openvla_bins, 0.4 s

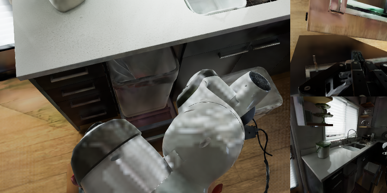R 201 139 876, -28 53 80, -91 12 -40, 0. Camera 855, 0 -41 -91

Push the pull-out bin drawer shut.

128 128 128 128 128 128 0
